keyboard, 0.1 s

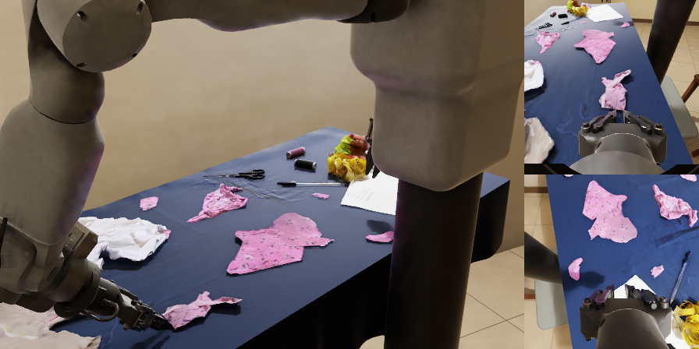R 234 534 1286, -33 93 -19, -50 0 87, 23. L -152 610 849, 54 68 49, 67 0 -74, 16. Camera 625, 0 39 92, 100 0 0

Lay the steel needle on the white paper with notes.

R> x1 L> f2 x1
